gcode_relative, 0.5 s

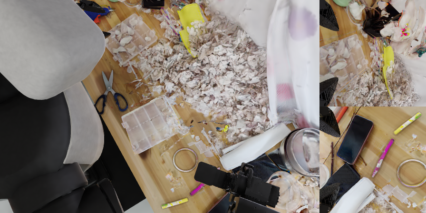R 326 -380 122, 9 -10 -99, 78 63 0, 92. L 265 335 93, 78 -22 -58, -27 -96 1, 92. Camera 151 -223 943, 13 22 -97, 86 -51 0

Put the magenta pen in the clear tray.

T1 G91 G1 X4.1 Y57.2 Z-51.5 A5.2 B3.4 C20.9 S92.4
